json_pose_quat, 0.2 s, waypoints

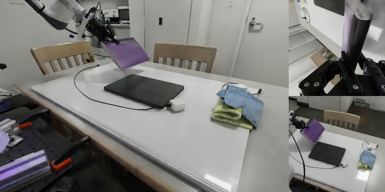R 653 217 171, 38 -69 -62, -3 66 -75, 29. Camera 43 -451 312, 70 55 -46, 61 -79 -1
{"arm": {"position": [0.653, 0.217, 0.171], "rotation": [0.171, -0.094, 0.895, -0.401], "gripper": 0.029}}

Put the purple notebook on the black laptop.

{"arm": {"position": [0.618, 0.177, 0.169], "rotation": [0.166, -0.106, 0.879, -0.435], "gripper": 0.000}}
